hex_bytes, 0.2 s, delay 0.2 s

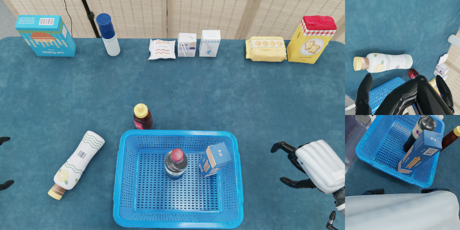R 272 612 114, -62 78 6, -32 -32 89, 62, tips -15 86 127, -26 137 142, -29 79 90, -40 82 72, -55 80 61. L -406 649 127, 46 76 46, 3 -52 85, 102, tips 21 69 139, 32 158 137, 32 78 86, 43 81 68, 57 78 58. Camera 832, 2 93 37, 100 -2 0

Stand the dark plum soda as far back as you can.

A0D9A692B97990379D63A800800800800800800800800800800800800800800800800800800800800800000800800800800800800800800800800800800800800800
